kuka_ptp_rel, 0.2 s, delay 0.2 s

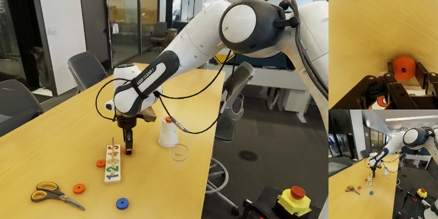R joints -15 45 17 -93 -17 136 -45, 688 -3 15, 0 0 -100, -82 58 0, 36. Camera 90 485 555, 58 -69 -43, -75 -66 3

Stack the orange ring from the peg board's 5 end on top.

PTP_REL {A1 -1.35, A2 -3.64, A3 0.81, A4 -1.24, A5 1.12, A6 -2.21, A7 -1.31}
GRIP(0.0)
